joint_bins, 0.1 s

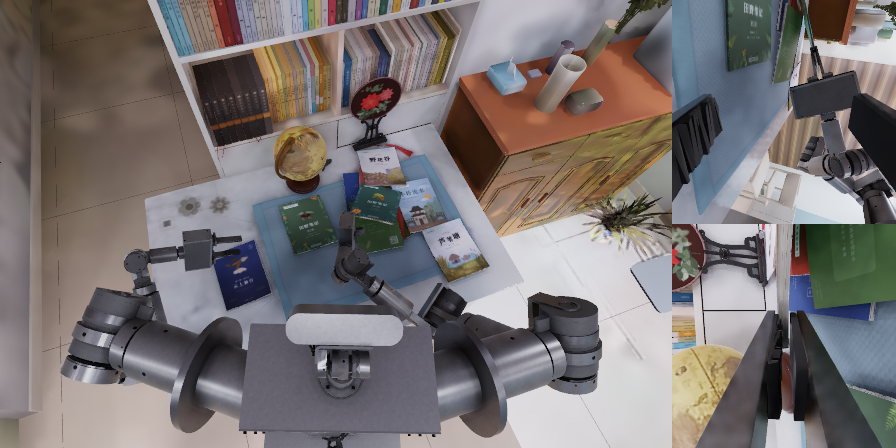R joints 127 -103 -129 -68 -48 79 145, 536 -48 127, 91 -13 -40, -41 -5 -91, 4. L joints 78 86 -116 -114 -64 98 -40, 398 334 159, 30 -91 -28, 19 -23 95, 68. Camera -146 24 1358, 47 -1 -88, 1 -100 2

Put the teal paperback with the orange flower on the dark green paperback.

126 127 127 123 126 132 125 0 128 128 128 128 128 128 128 182
